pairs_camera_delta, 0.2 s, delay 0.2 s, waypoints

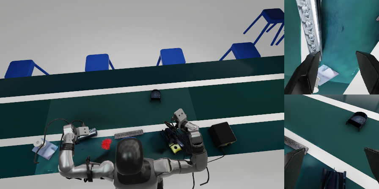R 169 139 977, -56 -27 79, 78 -49 39, 82. L -400 276 1015, -7 54 84, 31 81 -49, 51. Camera 1153, -2 -51 -86

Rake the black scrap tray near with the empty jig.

R: position x=-50 y=-6 z=+28 rotation rx=-0.6 ry=-4.2 rz=-3.7 grip=+1 | L: position x=+0 y=-1 z=+1 rotation rx=-0.4 ry=-0.1 rz=+0.3 grip=+1
